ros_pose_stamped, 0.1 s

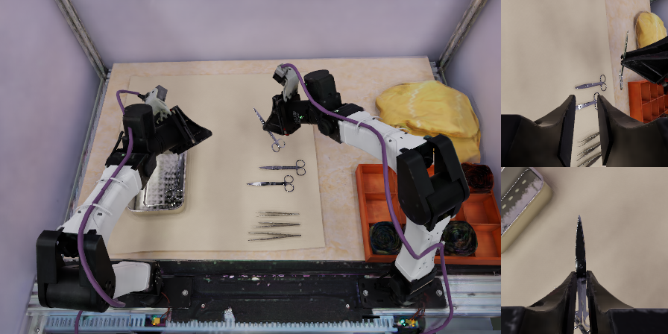R 408 10 152, 39 79 -48, 74 -57 -35, 10. L 354 177 191, 73 -53 -43, -9 -70 71, 21. Camera -162 27 960, 48 3 -88, 1 -100 -3
right_pose: {position: {x: 0.4075, y: 0.0103, z: 0.1518}, orientation: {x: -0.806, y: -0.297, z: -0.370, w: 0.354}}
right_gripper: {position: 0.0099}
left_pose: {position: {x: 0.3540, y: 0.1767, z: 0.1906}, orientation: {x: 0.839, y: 0.115, z: 0.382, w: 0.371}}
left_gripper: {position: 0.0207}

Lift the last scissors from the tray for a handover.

right_pose: {position: {x: 0.4062, y: -0.0023, z: 0.1037}, orientation: {x: -0.802, y: -0.461, z: -0.291, w: 0.244}}
right_gripper: {position: 0.0000}
left_pose: {position: {x: 0.3307, y: 0.2356, z: 0.1395}, orientation: {x: 0.924, y: 0.100, z: 0.313, w: 0.196}}
left_gripper: {position: 0.0197}
